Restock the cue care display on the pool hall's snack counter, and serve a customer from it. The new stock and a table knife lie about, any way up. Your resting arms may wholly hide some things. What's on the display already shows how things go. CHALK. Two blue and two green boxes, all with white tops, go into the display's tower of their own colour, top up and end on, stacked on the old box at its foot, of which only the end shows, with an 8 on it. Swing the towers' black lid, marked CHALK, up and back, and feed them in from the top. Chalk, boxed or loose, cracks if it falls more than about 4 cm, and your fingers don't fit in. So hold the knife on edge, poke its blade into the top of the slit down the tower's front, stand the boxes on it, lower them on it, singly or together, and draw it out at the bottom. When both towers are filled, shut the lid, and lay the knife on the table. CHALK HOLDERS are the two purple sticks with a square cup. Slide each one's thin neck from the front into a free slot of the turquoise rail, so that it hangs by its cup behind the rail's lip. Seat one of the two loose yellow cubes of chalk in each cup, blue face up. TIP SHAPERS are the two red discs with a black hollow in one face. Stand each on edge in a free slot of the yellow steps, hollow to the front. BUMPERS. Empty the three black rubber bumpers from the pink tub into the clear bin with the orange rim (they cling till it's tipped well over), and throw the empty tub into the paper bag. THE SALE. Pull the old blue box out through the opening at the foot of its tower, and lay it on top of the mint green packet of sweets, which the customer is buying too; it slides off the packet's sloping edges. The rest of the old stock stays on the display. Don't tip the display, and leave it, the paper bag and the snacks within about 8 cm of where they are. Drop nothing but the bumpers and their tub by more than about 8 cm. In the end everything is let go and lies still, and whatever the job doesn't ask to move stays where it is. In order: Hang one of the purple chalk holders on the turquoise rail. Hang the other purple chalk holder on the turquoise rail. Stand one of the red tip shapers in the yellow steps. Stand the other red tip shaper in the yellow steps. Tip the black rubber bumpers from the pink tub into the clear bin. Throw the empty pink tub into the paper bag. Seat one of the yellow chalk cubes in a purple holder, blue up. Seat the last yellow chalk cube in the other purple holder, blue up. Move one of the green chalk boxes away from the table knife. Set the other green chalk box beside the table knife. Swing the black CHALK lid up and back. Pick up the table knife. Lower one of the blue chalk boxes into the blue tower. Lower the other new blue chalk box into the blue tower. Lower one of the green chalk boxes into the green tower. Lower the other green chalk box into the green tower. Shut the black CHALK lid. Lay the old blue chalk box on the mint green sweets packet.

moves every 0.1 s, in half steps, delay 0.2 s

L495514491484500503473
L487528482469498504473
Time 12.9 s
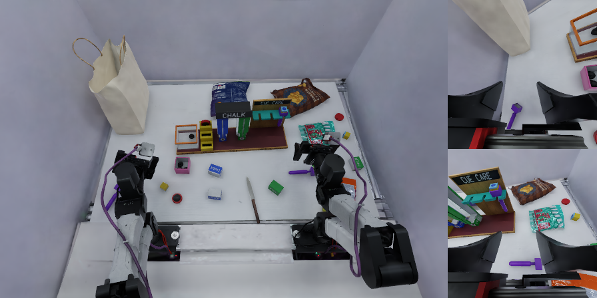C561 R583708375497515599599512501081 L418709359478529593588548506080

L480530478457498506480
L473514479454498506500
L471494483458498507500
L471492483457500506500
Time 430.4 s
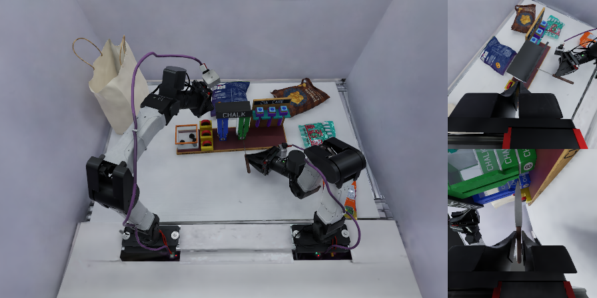C561 R525720366424520562502596471012 L493675394572549549556500417000

R496554463503508446490
R502560472503508441490
R510566478502510436490
R519562486502512434490
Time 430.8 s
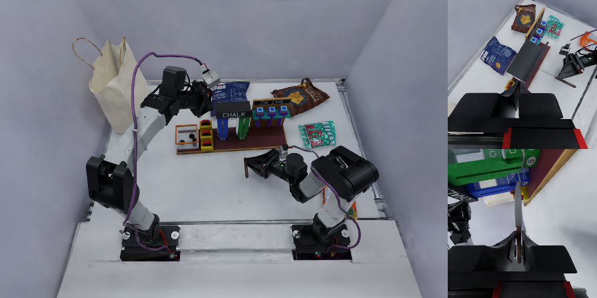C561 R523719361429527565518596480012 L493675394572549549556500417000

R523556490501512432490
R527554495500512431490
R530548500500512431490
R535546501497512430490
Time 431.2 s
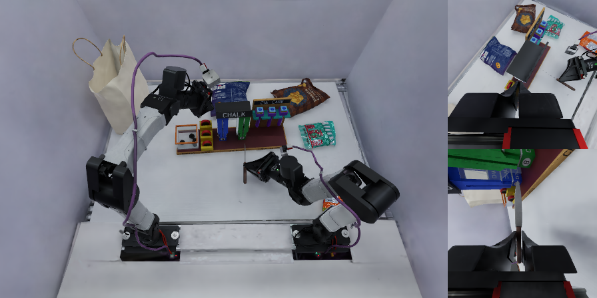C561 R524722358440539570541590484012 L493675394572549549556500417000

R541548501496514429490
R547542501494514430490
R547536501494514430490
R548532500491514430490
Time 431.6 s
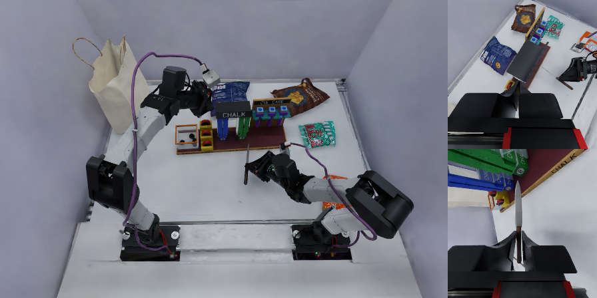C561 R527724359455552573563576485012 L493675394572549549556500417000

R550528499491514430490
R547512501491516433490
R544502504494516433490
R547512496491516430490
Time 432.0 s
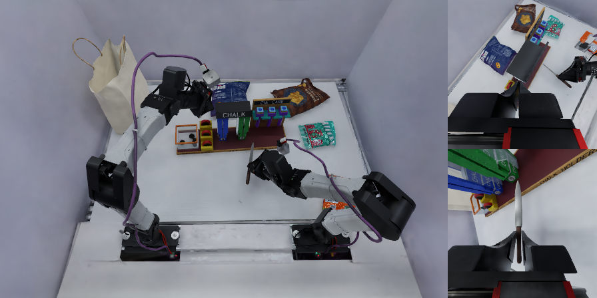C561 R530724360473561574579558481012 L493675394572549549556500417000

R553528485489514427490
R558542472487510426490
R560542465489508427490
R547538466494504439490
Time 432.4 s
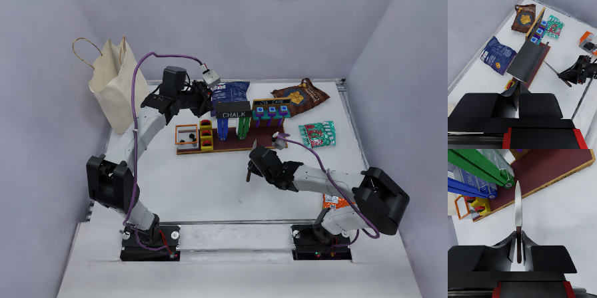C561 R531722360489566575589541478012 L493675394572549549556500417000

R535534467497502449490
R536546471498502459490
R535550477498504467490
R536546484499506474490
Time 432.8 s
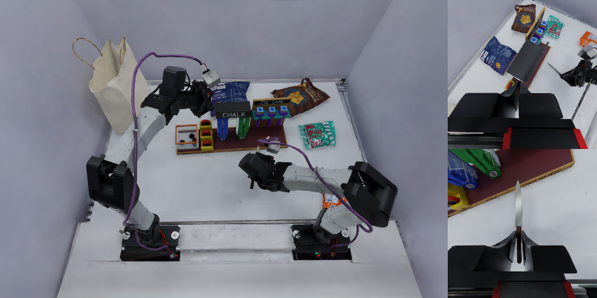C561 R534728355503569572596519479012 L493675394572549549556500417000

R542546481497506476490
R542544478494504478490
R541540480494504478490
R537536481494504481490
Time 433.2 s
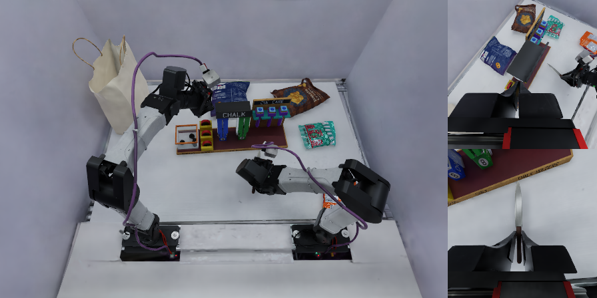C561 R536733353507570571597511479012 L493675394572549549556500417000

R535534482494504481490
R534534481493504483490
R534534481493502483490
R534534478493502483490
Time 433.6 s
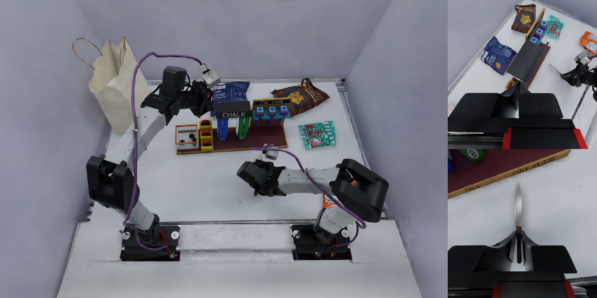C561 R538735352509571570597508479012 L493675394572549549556500417000

R532532479493502483490
R527528482492502485490
R524524484494502487490
R524522484494502487490
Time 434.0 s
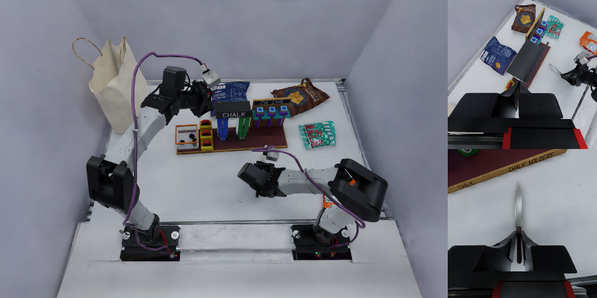C561 R539737351510572569598506479012 L493675394572549549556500417000

R524522484494502487490
R524522484494502487490
R522520486494502487490
R519514488495502488490
R515506492498502491490
R510500496
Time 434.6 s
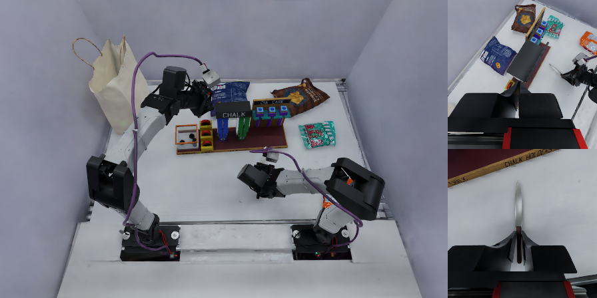C561 R541739349513573567598502478012 L493675394572549549556500417000

R507500499
R506498500
R506498500
hold
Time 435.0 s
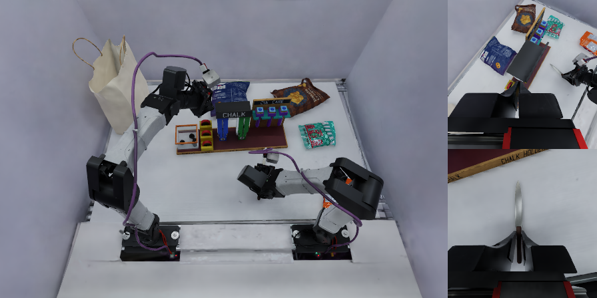C561 R541739349514573567597501478012 L493675394572549549556500417000

hold
hold
hold
R499500501500500500522
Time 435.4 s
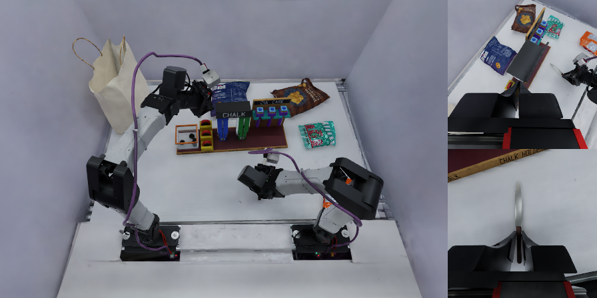C561 R542739349515573567597500478012 L493675394572549549556500417000

R499500501500500500522
R499500501500500500520
R494498502
R493498504
R493498504
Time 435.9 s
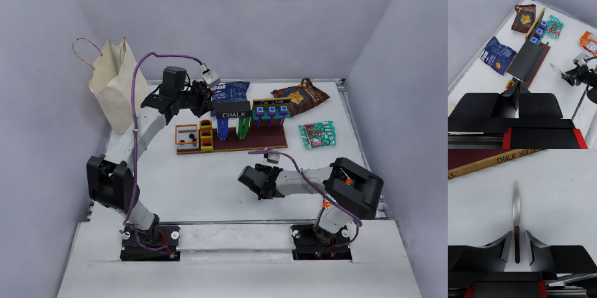C561 R543739349517573567597498478033 L493675394572549549556500417000

R493500504
R493500504
R493498504
R494498502
R494498502
R494498502
R494498502
R494498502
R494498502
R496498501
hold
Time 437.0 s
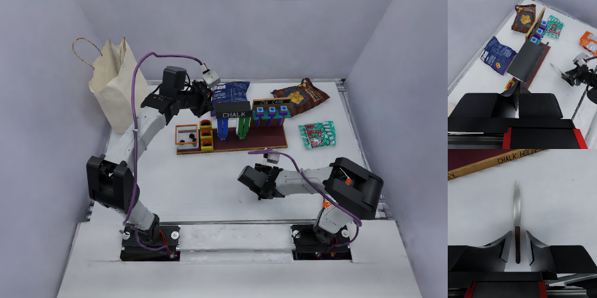C561 R543739349516573567597499478033 L493675394572549549556500417000

hold
hold
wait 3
R500486500503502500512
R501474499503504500512
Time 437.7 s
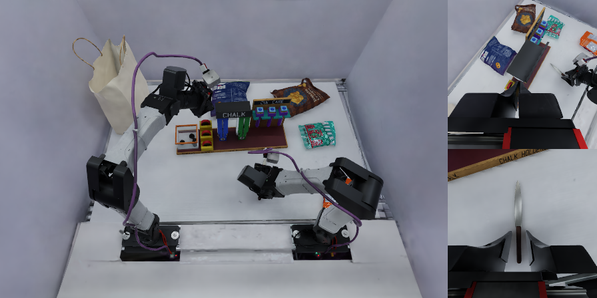C561 R542739349516573567597500478033 L493675394572549549556500417000

R487440509512504505508
R475410517522504510500
R457394533536500516500
R449392542544500520500
